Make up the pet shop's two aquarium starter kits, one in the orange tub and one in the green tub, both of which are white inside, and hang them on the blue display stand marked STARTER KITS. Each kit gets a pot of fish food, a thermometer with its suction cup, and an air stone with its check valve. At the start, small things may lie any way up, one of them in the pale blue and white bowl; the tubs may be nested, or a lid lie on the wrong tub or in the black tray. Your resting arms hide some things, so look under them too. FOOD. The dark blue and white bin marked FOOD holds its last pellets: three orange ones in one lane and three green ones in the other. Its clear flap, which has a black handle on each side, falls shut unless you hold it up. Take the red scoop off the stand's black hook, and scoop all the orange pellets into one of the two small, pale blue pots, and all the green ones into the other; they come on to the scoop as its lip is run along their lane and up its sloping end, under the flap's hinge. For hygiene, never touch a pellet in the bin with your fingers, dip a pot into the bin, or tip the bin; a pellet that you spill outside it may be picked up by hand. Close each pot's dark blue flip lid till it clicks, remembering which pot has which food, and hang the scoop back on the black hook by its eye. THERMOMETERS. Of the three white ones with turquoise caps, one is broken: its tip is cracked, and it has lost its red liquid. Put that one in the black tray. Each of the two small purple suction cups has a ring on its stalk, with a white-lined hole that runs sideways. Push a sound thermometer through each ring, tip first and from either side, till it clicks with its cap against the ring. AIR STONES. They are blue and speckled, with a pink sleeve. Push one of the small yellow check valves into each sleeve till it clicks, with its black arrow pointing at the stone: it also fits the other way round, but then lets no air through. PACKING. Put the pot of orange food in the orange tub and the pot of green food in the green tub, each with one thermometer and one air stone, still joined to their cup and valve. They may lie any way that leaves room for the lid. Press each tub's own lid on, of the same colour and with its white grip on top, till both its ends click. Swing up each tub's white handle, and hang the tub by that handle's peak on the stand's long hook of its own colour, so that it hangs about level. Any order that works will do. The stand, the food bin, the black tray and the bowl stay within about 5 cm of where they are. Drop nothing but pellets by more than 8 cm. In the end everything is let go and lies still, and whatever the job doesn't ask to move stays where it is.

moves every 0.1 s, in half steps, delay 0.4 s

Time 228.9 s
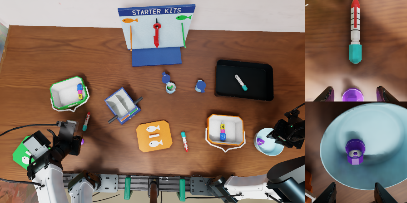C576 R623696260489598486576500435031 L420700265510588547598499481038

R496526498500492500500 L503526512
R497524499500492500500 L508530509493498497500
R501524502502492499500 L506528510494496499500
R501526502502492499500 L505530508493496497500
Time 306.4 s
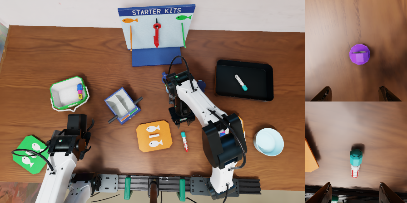C576 R532702274511587451598499521039 L422697255469595505523502597042

L497488509
L498494504
hold
hold
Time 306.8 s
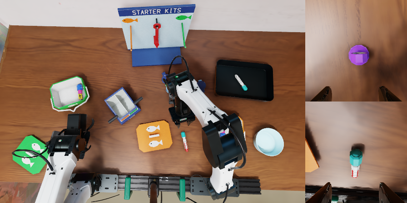C576 R532702274511587451598499521039 L422697255469595506520501598042

hold
hold
hold
R500514493 L496516500500504500500
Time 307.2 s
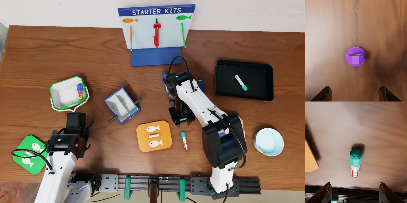C576 R532702274511587451598499521039 L422695257468594506518499598042

R502528485500498500500 L490530499
R504544476 L485548495497508499500
R507548467496496498500 L483562480491508501500
R508536471 L487554475488508500500
R509532473 L489546476490506499500
R508530476 L488542481492506498500
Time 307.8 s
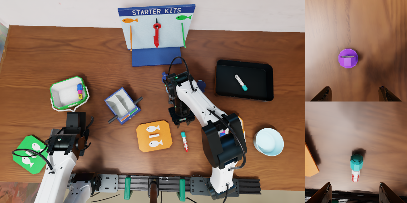C576 R532705274511587452598499521039 L421696259467594510519496598042

R508528476 L490540480492504498500
R507524477 L491538479490504499500
R506518480 L494532480492504498500
R506518480 L494532480492504498500
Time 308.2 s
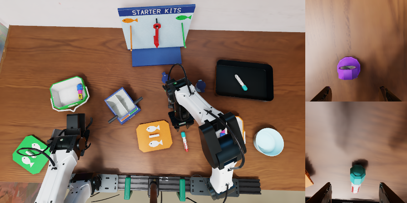C576 R532710271511587452598499522039 L419702259467594510521496598042

R507518481 L494532480493502497500
R508520479 L494534480493502497500
R507518481 L496532479493502497500
R505512482 L499526477492502495500
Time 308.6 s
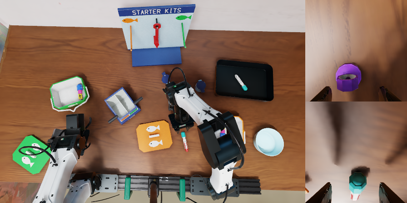C576 R533713269512587452597499522039 L418706259467594510522497598042

R504508488 L500520478492502495500
R504506488 L501518480493502497500
R504506488 L503518482493502497500
R504506488 L503518482493502497500
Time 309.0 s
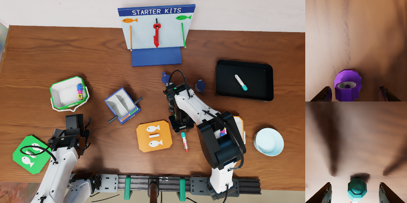C576 R533715268512587452597499523039 L417708259466594510522497598042

R503504491 L502514485495502496500
R501502497 L503508491
L503504498
hold
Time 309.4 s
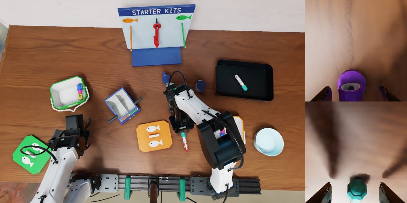C576 R534716268512587451597499523039 L417709259466594509522498598042

hold
hold
hold
R500498500500500500461 L500500500500500500460
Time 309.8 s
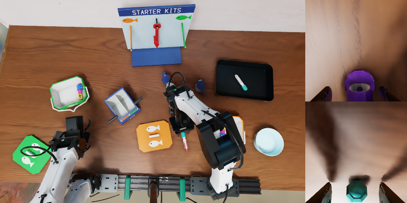C576 R534717267512586451597499523039 L417710257468594507523501597042

R500498500500500500461 L500500500500500500460
R500498500500500500485 L500500500501500502480
R500498500500500500485 L500500500501500502480
R500498500500500500485 L500500500501500502480
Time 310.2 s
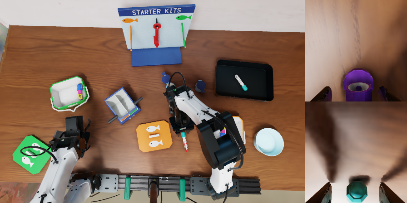C576 R534717267512586451597499523028 L417710257468595507523500597031

R498480511 L506478498
R494460520 L514458496
R484440539503502505490 L524436501504502500490
R472432553508504512490 L531420523512506497490
R462432553505510523490 L538424533519516493490
R452436547504514533490 L547438532519524485490
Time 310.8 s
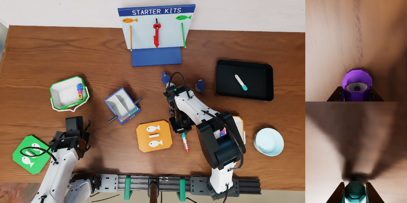C576 R534715266513585449597499523016 L418710255469595505523503597021

R443438544504518543490 L555446527519532481490
R437434543501520549490 L561448525516540478490
R449448532502516539490 L548458524514532481490
R446444535501516542490 L550458523513536482490
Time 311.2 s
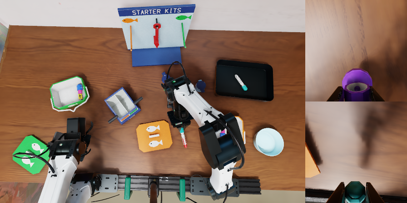C576 R530705272509586450598502521016 L422701254471595508529500596021

R442438535500516545490 L557456518513540480490
R452448533502514539490 L548460519511534484490
R452448533500514540490 L552456519514538481490
R448444533499516543490 L560452516513542480490
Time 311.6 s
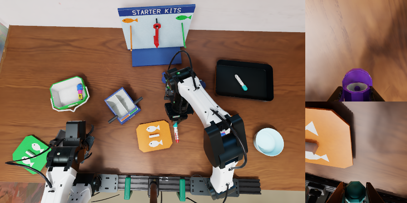C576 R522698277489586450597520512016 L429696255482597518542491590021

R437434543501520549490 L570444517515548476490
R433432543498522553490 L572442520517550475490
R449448532496516543490 L555456515511538481490
R449446532495518544490 L554456510511538481490
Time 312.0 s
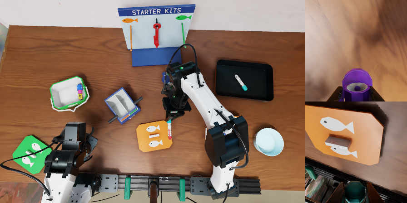C576 R515690280471583452593536505016 L435692256493597524555484582021

R446442537494520546490 L559452510513540480490
R455452534496516538490 L550456511513534482490
R451448539495518541490 L554452510514538481490
R445442545496520545490 L562448508515542479490
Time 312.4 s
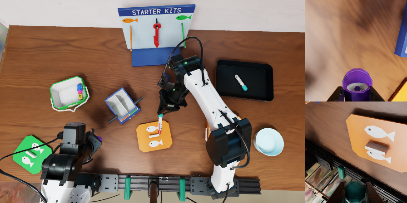C576 R507681285450575456584555498016 L443687258508595530568473568021

R457452540498518537490 L552452507513536482490
R456446535495518537490 L556450507513540480490
R453442537494518539490 L564446507514544477490
R456442524495516537490 L574440507517550475490
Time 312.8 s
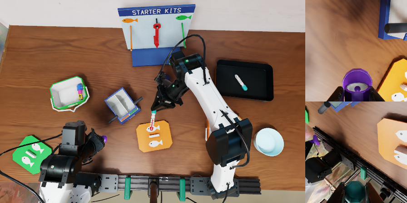C576 R500675288435564459573568492016 L449683259520593531575465556021

R462446508493514533490 L578436507518554472490
R475456483491510523490 L580436506518554472490
R479456464491506515490 L581434508519556471490
R485456469496502512490 L580434506520556468490
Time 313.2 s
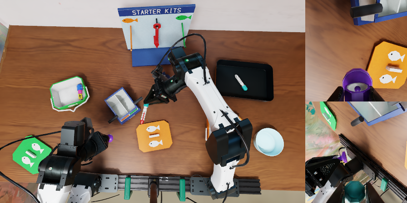C576 R493669294422553466559579487016 L456679260533589532580456540021

R491462482497502509490 L580432506520556468490
R496470493498502508490 L576434504519554471490
R498476497501500509490 L570434502520548473490
R498474497503500508490 L553446502516536478490
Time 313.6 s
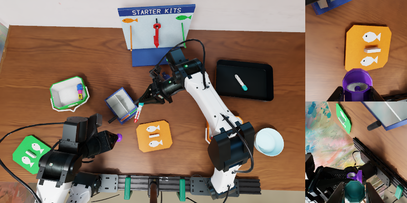C576 R489667293417545469552583482016 L465673261550583526581445518021

R498474497504500509490 L545452507513530480490
R498478497504500507490 L541458512511524484490
R501484497 L540458515512522485490
R500492500 L533462510510518486490
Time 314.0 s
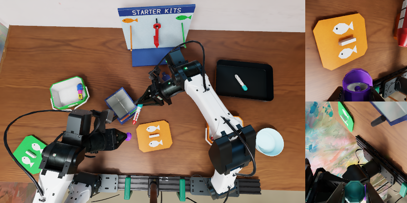C576 R488666292416544468552583479016 L474668262564575517576436497021

L526466512508514490490
L523468514508510490490
L522470519506510491490
L522470519506508491490
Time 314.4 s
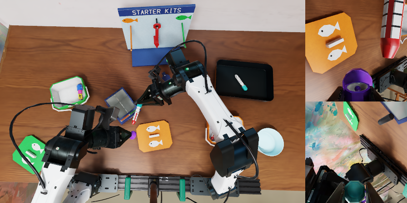C576 R488663291415542469549585481016 L478666263568572513573432489021

L522472519507508493490
L519470511507508493490
L517470508507508493490
L518472505507508493490
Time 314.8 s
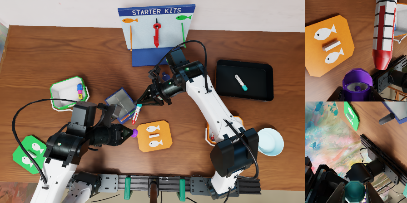C576 R488663291415542469549585481016 L479665265570570512571431487021

L517474504506506494490
L517474504505506492490
L515474505505506492490
L512478504503506493490
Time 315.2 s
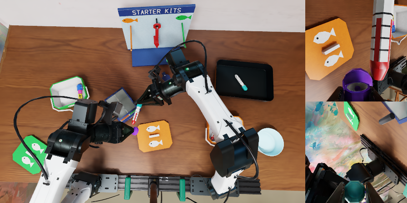C576 R488663291415542469549585481016 L480665267570570512571431486021

L509486499502504496490
L506492498
hold
hold
hold
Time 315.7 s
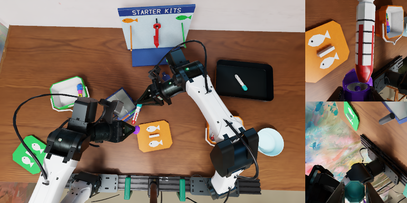C576 R488663291415542469549585481016 L482662268572568512569430483021

hold
hold
R500502500
R499502498
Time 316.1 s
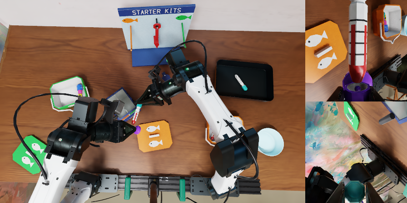C576 R488663291415542469549585481016 L482662268573568511569429482021

R500502496
R497502492
R498502489
R496502483
R498502478
R497502476
R497502476
R496502479
R497504481
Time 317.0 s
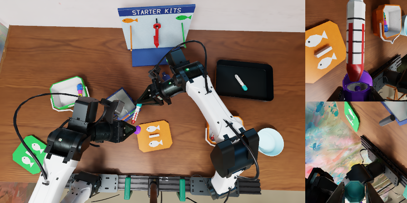C576 R488663291414542470548586481016 L482662268573568511569429482021

R499504484
R499504484
R500504486
R499504487
